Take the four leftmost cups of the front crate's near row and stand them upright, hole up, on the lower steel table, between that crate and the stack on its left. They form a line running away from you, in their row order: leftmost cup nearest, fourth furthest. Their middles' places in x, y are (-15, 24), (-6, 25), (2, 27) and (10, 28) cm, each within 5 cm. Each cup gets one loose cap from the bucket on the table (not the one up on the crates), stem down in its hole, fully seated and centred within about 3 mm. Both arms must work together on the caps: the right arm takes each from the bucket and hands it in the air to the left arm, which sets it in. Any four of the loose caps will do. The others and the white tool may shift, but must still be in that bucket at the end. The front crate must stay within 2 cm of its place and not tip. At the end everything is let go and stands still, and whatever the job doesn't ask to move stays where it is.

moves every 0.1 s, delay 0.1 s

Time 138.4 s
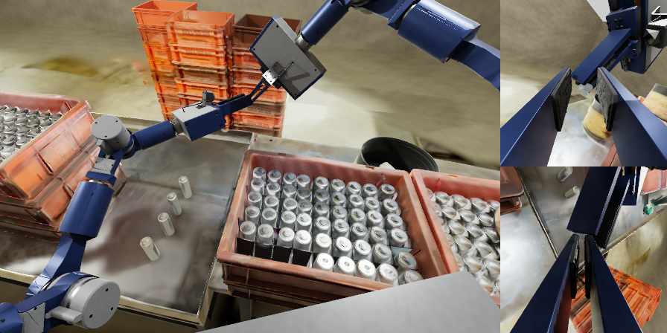C545 R500582395442580515429441540005e595533334 L499580393586491550544465418025e427604285 E488546

hold
L500500500500500500495
L500499500500500500495
L501500500500500500492
L500500500500500500492
L500500500500500500492
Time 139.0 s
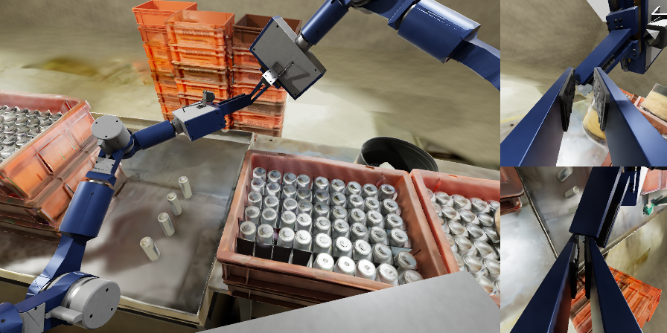C545 R500582395442580515429441540005e595533334 L499580393586490550544464418017e427604285 E488546

L500500500499500500493
L500500500499500500494
L500500500500500500495
L500500500500500500495
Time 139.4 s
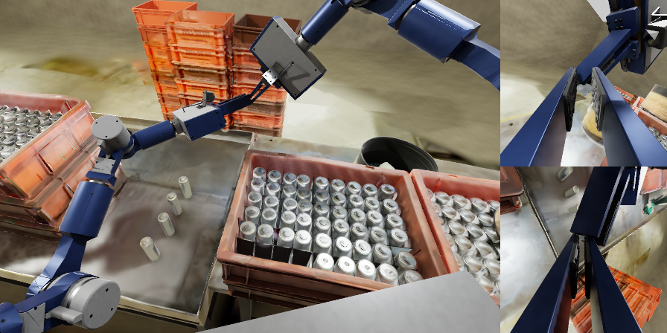C545 R501582395442580516429441540005e595533334 L499580393586491550544464418014e427604285 E488546

L500500500500500500506
hold
hold
hold
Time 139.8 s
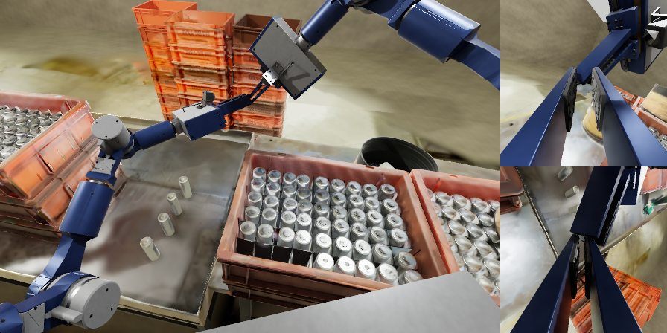C545 R501582395442580516429441540005e595533334 L499580393586491550544464418014e427604285 E488546

R500500500500500500514
R500500500500500500505
R501498499 L498500499
R502497499 L497500498
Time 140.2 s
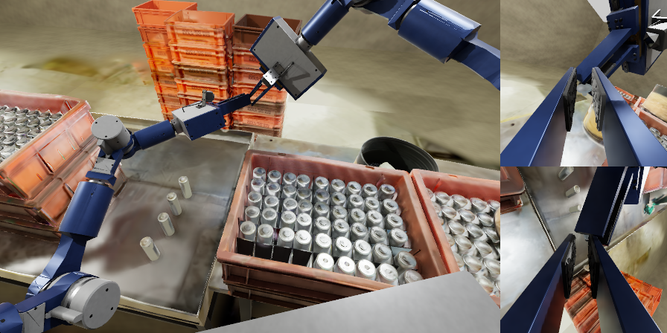C545 R501582395442580516429442540011e595533334 L499580394586491551545464418014e427604285 E488546

R503497499 L497500498
R503496500 L497500498
R502497500 L496500498
R502497499 L496501498
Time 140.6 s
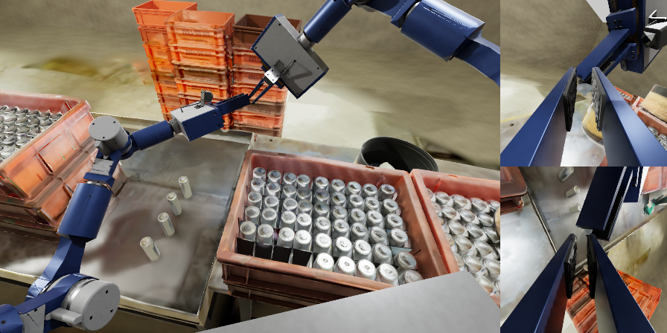C545 R502581395442580516429441540010e596533333 L498579393586490550544464418014e426605284 E488546

R502498499 L498501499
hold
hold
hold
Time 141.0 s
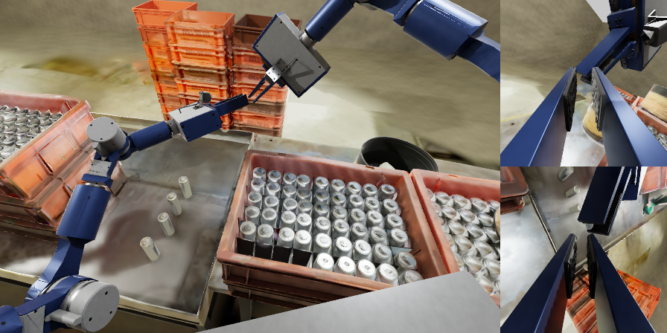C545 R502580395442580516429441540010e596532333 L497579392586490550544464418014e425606283 E488546

hold
L485524510500495503500e496507495
L446583530499482512500e485525482
L399647537497470525500e474542465
L430602518497481517500e483528475
L425602501498483520500e483526471
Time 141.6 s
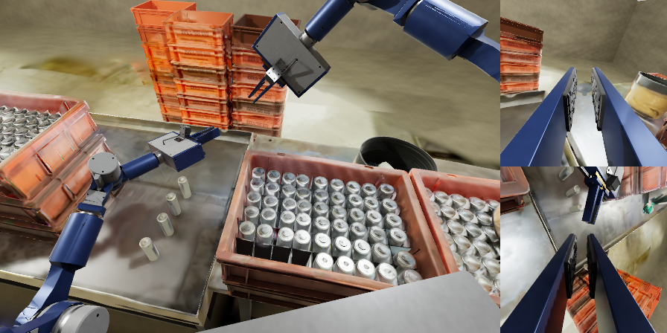C545 R502580395442580516429441540010e596532333 L471617403569508572571475434014e419616275 E488546

L398627492498479530500e477531460
L433588488496487519500e485520473
L468539490499495510500e493509486
L481519495500497506500e496505493
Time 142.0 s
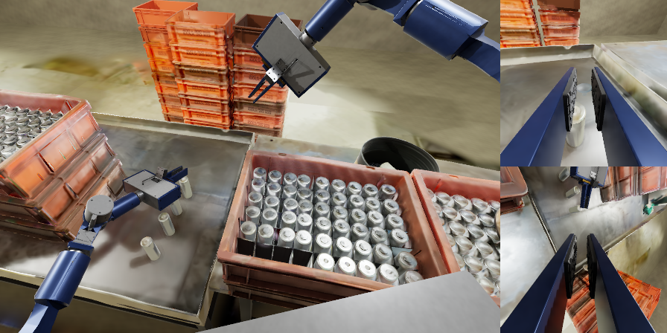C545 R502580395442580516429441540010e596532333 L442654400547528584587497451014e413625264 E488546

L495507498
hold
hold
hold
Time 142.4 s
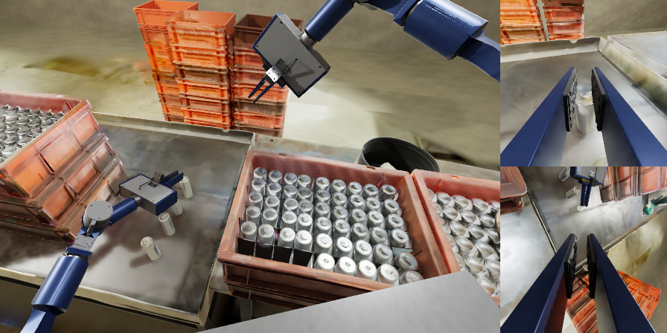C545 R502580395442580516429441540010e596532333 L438658399545530584588501453014e412626263 E488546

hold
L501501501
L502502502
L502502503
L502502502
L503502502
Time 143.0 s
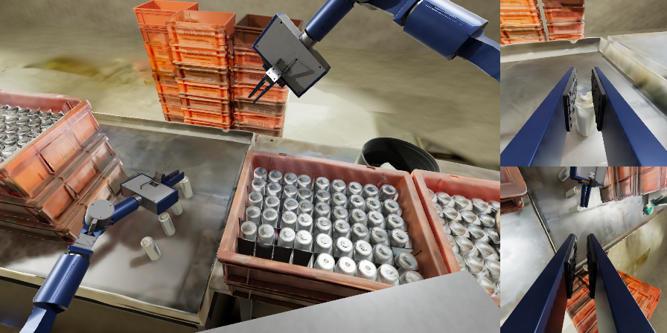C545 R502580395442580516429441540010e596532333 L439659400545530584588500453014e412625263 E488546

L503503503
L502502503
L502502502
L503502502
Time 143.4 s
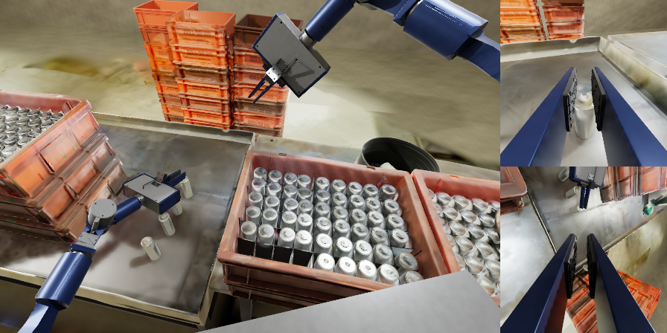C545 R502580395442580516429441540010e596532333 L440660401545530584588500453014e412625265 E488546

L503502502
hold
hold
hold
